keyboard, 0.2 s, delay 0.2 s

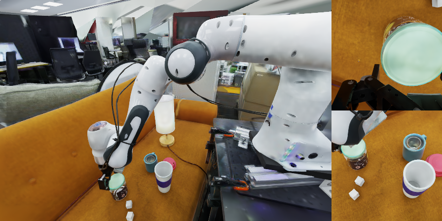R -303 633 421, -5 100 -2, -10 -3 -99, 89. Camera 732, -2 48 88, 100 4 0

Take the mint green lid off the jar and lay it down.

> d1 s1
